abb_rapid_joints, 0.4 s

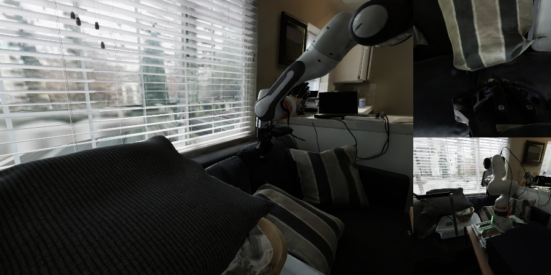R joints -7 37 -10 -101 8 142 -12, 651 -189 58, 5 -3 -100, 15 99 -2, 0. Camera 217 695 376, 66 -72 -20, -74 -67 -2
MoveAbsJ [-7.1,37.3,-9.6,-100.7,7.5,141.5,-11.7], vmax, fine, tool0;
g_MoveTo 0.0;

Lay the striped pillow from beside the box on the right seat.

MoveAbsJ [-7.9,40.0,-9.1,-96.9,9.1,142.8,-11.9], vmax, fine, tool0;
